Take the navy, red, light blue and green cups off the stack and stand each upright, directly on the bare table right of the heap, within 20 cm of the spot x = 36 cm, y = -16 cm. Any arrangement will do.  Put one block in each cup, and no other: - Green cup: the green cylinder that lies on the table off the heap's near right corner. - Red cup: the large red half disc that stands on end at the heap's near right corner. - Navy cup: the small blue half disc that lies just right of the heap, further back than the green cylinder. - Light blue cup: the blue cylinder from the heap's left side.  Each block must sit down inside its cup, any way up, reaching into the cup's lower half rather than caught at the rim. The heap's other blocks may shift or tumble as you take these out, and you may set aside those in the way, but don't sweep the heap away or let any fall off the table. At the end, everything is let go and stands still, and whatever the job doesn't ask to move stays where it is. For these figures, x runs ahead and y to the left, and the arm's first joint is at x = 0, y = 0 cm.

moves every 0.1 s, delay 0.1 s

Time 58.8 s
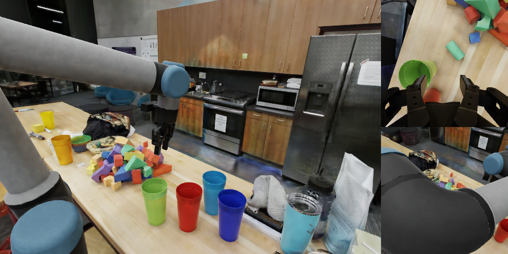C519 R474581412484599495533510594052

hold
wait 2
R501503502500498501500
R501511506499494505500
R502523511498487510500
R502535516498481516500
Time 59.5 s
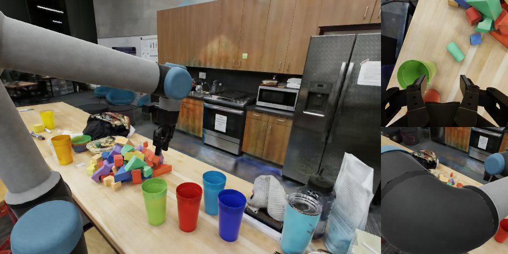C519 R475584413481598494528511595052

R502545519499476521500
R500553520500475525500
R498557519502475527500
R495558517504477527500
R493556515505479526500
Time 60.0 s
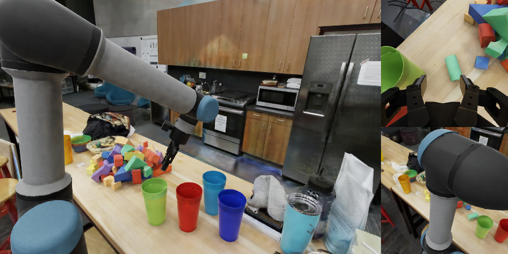C519 R475605421453586482488514598052

R492550512505483523500
R493540508504487518500
R495525505503492512500
R497511502502496505500
R498503501
